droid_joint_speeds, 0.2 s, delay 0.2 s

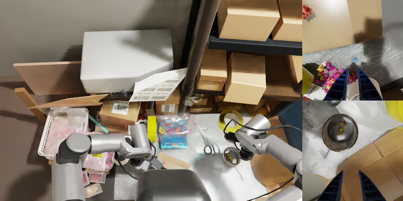R joints -59 -80 74 -93 107 -72 68, 344 -458 133, -2 -27 -96, 83 -54 13, 30. L joints -78 32 -91 -86 -106 -65 -42, 344 44 60, 1 0 -100, -83 56 -1, 18. Camera 0 25 1307, 47 -2 -88, -2 -100 2

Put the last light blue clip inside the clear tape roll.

[0.00, 0.00, 0.00, 0.00, 0.00, 0.00, 0.00, 0.71, -0.01, 0.01, 0.01, -0.02, 0.00, 0.00, 0.00, 0.82]
